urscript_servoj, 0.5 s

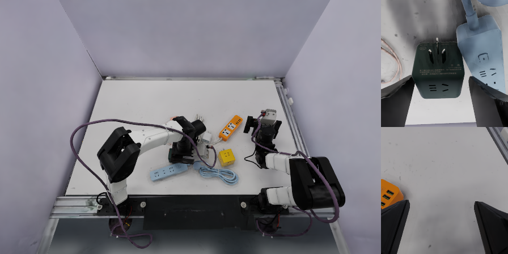R joints 4 80 18 47 18 1, 364 -332 89, 94 -25 -25, -24 -97 7, 84. L joints -51 110 80 -62 0 44, 220 76 51, -2 3 -100, -100 9 2, 74. Camera -112 12 853, 52 0 -86, -1 -100 0
servoj([0.0684, 1.4026, 0.3150, 0.8234, 0.3205, 0.0191]) # right
rq_move(22) # right
servoj([-0.8885, 1.9123, 1.3951, -1.0847, 0.0035, 0.7662]) # left
rq_move(50) # left

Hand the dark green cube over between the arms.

rq_move(23) # right
servoj([-0.8860, 1.9138, 1.3907, -1.0572, 0.0082, 0.7517]) # left
rq_move(69) # left
